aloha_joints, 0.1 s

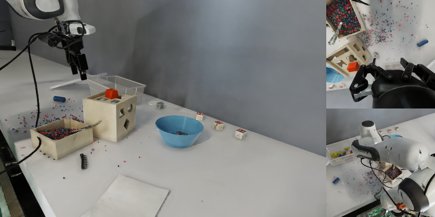R joints 3 -32 5 -153 7 131 7, 401 71 187, 16 7 -99, 3 100 7, 88. Camera 64 -744 360, 68 66 -33, 71 -70 6
[0.061, -0.558, 0.091, -2.668, 0.121, 2.283, 0.120, 1.00]

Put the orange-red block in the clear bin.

[0.017, -0.476, 0.018, -2.545, 0.054, 2.179, -0.007, 1.00]
